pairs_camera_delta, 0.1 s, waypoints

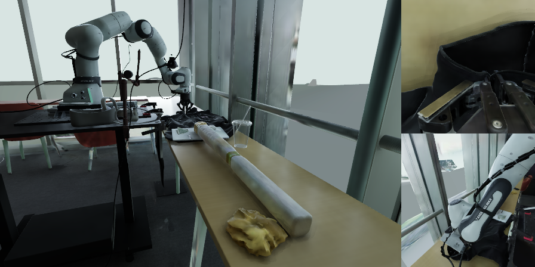R -120 -156 1706, -1 96 29, 95 -8 30, 13. Camera 372, 0 -96 -28

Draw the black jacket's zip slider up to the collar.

position x=+2 y=-12 z=+9 rotation rx=-0.7 ry=+1.4 rz=-0.3 grip=-13
